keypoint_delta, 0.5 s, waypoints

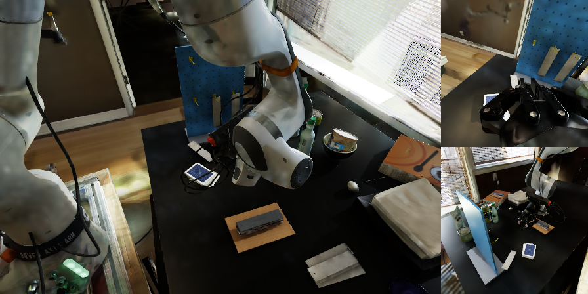R -21 474 599, -51 34 79, 78 -21 59, 19. Camera 626, -2 65 76, 100 2 0

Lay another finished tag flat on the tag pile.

R441546631510611375551626431
